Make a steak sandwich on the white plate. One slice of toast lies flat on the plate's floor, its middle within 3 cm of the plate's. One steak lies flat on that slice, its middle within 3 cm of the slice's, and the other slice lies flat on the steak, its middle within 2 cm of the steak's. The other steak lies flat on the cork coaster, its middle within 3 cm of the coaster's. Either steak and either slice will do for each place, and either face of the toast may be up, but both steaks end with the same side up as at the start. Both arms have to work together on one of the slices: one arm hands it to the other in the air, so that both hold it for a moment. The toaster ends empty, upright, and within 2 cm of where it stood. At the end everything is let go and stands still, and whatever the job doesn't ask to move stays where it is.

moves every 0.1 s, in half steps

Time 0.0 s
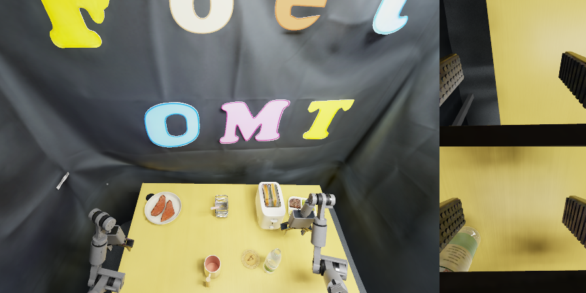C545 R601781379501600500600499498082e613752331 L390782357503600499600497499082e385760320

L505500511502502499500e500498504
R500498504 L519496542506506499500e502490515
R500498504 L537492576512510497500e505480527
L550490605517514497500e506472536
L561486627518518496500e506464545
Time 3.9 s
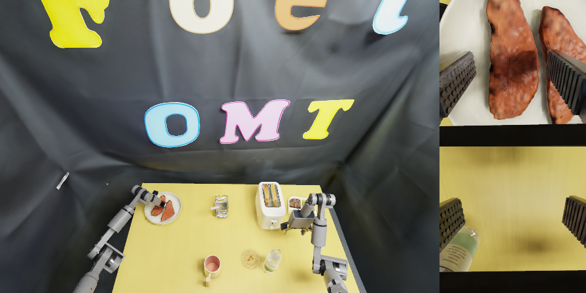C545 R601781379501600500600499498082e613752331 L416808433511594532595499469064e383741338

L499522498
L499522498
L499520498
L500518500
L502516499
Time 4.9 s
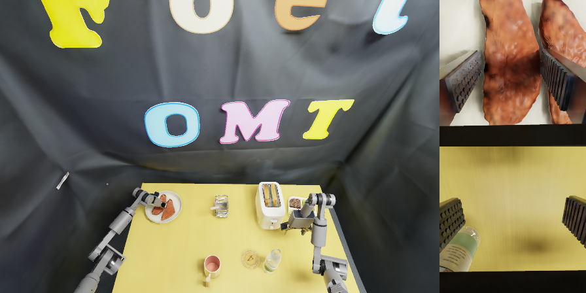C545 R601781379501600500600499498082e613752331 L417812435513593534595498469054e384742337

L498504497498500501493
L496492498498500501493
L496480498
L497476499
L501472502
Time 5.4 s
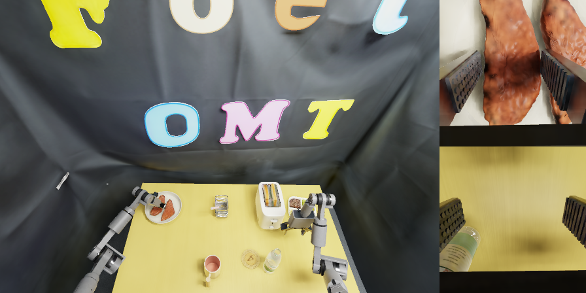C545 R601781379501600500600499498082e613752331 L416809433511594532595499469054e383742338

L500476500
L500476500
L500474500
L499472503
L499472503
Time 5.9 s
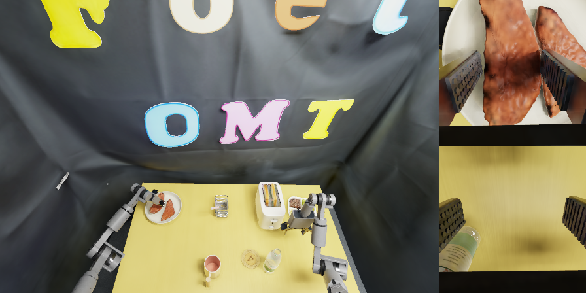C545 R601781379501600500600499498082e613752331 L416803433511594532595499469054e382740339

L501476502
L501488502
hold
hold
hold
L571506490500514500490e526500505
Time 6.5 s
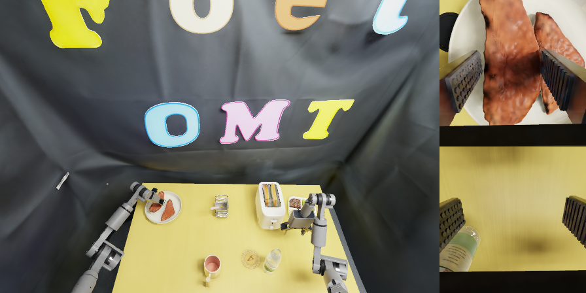C545 R601781379501600500600499498082e613752331 L419801432511594532595499467054e384739340

L721514464499542498490e592494517
L819516428500560500490e639486521
L755506427503548501490e615484512
L606500463503520501490e550492502
L515502493
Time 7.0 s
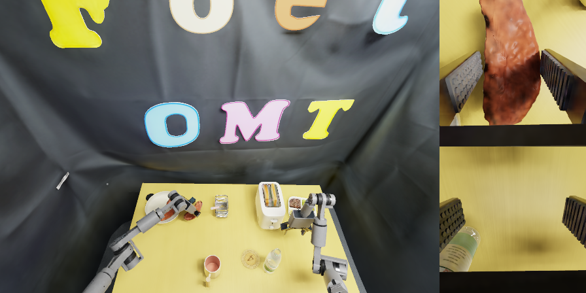C545 R601781379501600500600499498082e613752331 L471802420522594527578499438054e405737343

hold
hold
hold
L500510500
L500520500
L497526499
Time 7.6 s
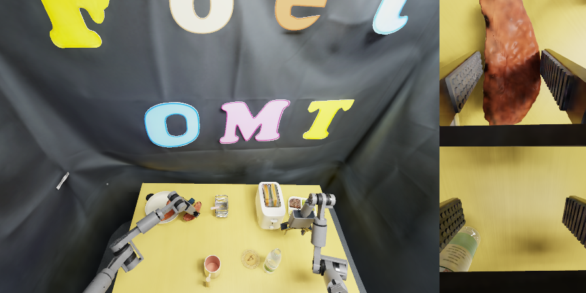C545 R601781379501600500600499498082e613752331 L470805420522594527579499439054e405737342

L500526500
L500526500
L499524498
L499524498
L500524500e499496503
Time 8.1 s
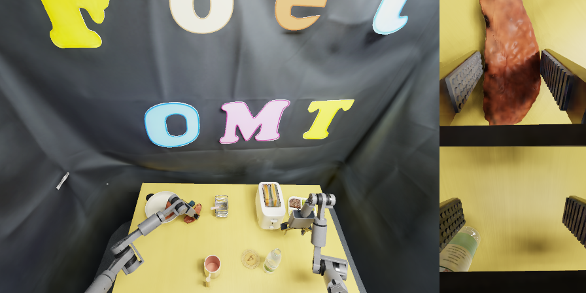C545 R601781379501600500600499498082e613752331 L470812420522594527579499439054e406739341

L502520499e498494504
L496516500
L498510501498500501514
L498508501498500501513
L500506500500500500510
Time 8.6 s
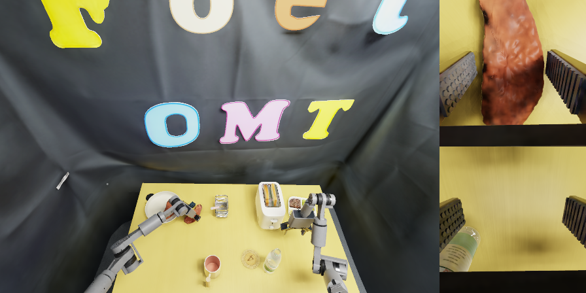C545 R601781379501600500600499498082e613752331 L470815420522594526579499439064e406739341

hold
hold
hold
hold
L500488500500500500516
L500476500500500500516
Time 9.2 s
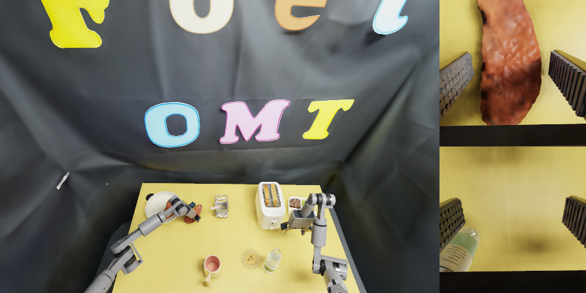C545 R601781379501600500600499498082e613752331 L470814420522594526579499438072e406739341

L498474501500500500512
L499472503
L501472502
L501472502
L500472500
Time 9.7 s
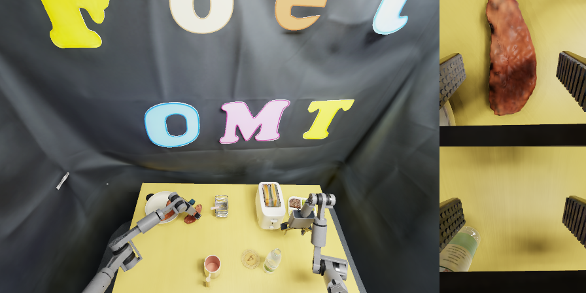C545 R601781379501600500600499498082e613752331 L470806420522594526579499438079e405736343

L500472500
L501484502
L501496502
hold
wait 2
R488478526504498500500e508478521
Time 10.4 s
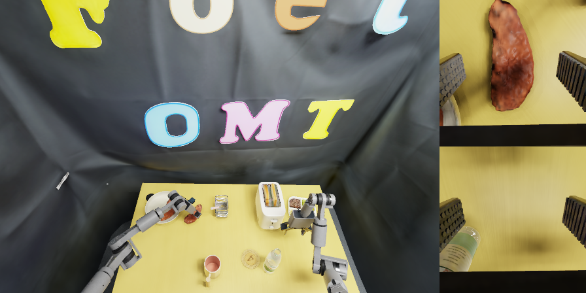C545 R601780380501600501600499498082e613750332 L470803420522594526579499438079e404735344

R464428576510496501500e527424561
R454390598512496500500e539382584
R471408572509500499500e533398562
R494458529e517454525
R500492504
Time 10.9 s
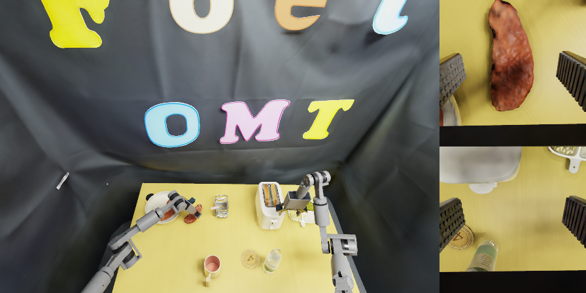C545 R594763395501600508600499498082e619731344 L470803420522594526579499438079e404735344

hold
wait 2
R496498505502498499500e501496502
R481494519502494499500e499484510
R461490536504488500500e497468518
R447488548506484499500e498454524
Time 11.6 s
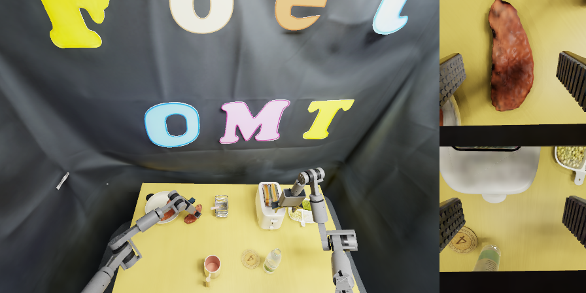C545 R588762401501599510600499505082e619727347 L470803420522594526579499438079e404735344

R441486553504484500500e498440527
R438486556505486501500e499430529
R444486558506490499500e501422528
R457488557506496499500e501416525
R470486558507502500500e503414520
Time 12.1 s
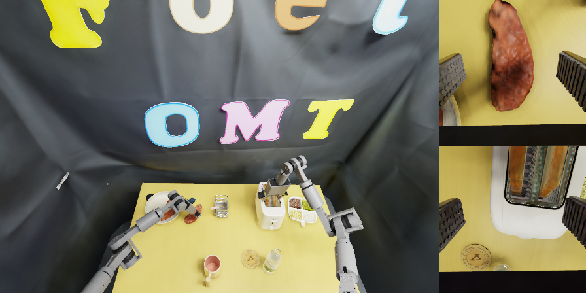C545 R573760416499599516599499514082e619707354 L470803420522594526579499438079e404735344

R489484558507506500500e504416514
R506482560509510499500e503420510
R518480557509514499500e506428506
R522478552510514501500e504440502
R523480542508512502500e504456500
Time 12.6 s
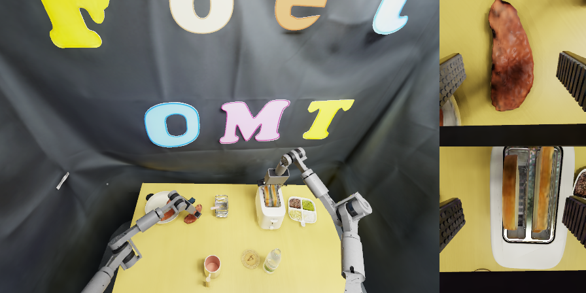C545 R575755431500597524600500504082e620689356 L470803420522594526579499438079e404735344

R516488523504508500500e502474499
R507494508e500490500
hold
hold
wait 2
L482500509503494498500e482506497
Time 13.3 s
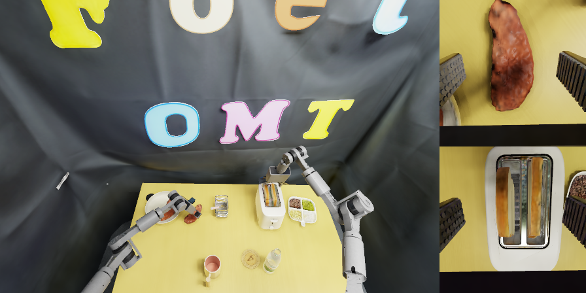C545 R576754433501597525600499501082e621686356 L470803421522594527579499439079e401736343

L436502530511480495500e438516491
L382506541517468494500e392524477
L352506534521462492500e362526462
L353508512520464490500e356520452
L380510491515474491500e378510450
